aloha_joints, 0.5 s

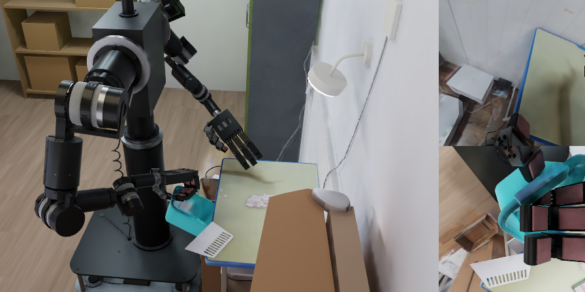R joints 84 -68 -136 -90 37 -2 -48, 169 -155 39, -14 64 -76, 96 -9 -26, 0, tips -17 93 159, -22 107 137, -23 97 87, -20 118 64. L joints 65 59 149 94 89 6 87, 371 207 54, -18 -55 -81, -97 21 8, 122, tips -34 -91 164, 69 -223 214, 64 -250 188, 61 -267 155. Camera 503 -1621 1334, -9 82 -56, 99 11 0
[1.138, 1.028, 2.604, 1.645, 1.556, 0.108, 1.513, 1.00, -0.034, -0.091, 0.164, 0.069, -0.223, 0.214, 0.064, -0.250, 0.188, 0.061, -0.267, 0.155, 1.461, -1.181, -2.369, -1.573, 0.648, -0.040, -0.839, 0.00, -0.017, 0.093, 0.159, -0.022, 0.107, 0.137, -0.023, 0.097, 0.087, -0.020, 0.118, 0.064]

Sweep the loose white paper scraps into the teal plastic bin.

[1.030, 1.165, 2.557, 1.567, 1.518, 0.472, 1.139, 1.00, -0.034, -0.091, 0.164, 0.069, -0.223, 0.214, 0.064, -0.250, 0.188, 0.061, -0.267, 0.155, 1.461, -1.181, -2.369, -1.573, 0.648, -0.040, -0.839, 0.00, -0.018, 0.093, 0.159, -0.022, 0.107, 0.136, -0.022, 0.097, 0.086, -0.020, 0.118, 0.064]
